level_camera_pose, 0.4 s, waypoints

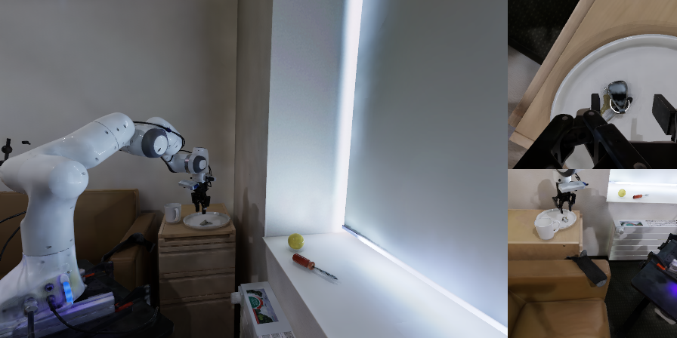R -281 426 1406, -1 100 0, -73 0 68, 56. Camera 553, 0 13 99, 100 -2 0
R430606602499600500427500568056

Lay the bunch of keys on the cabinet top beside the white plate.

R431610603500600500422500563056
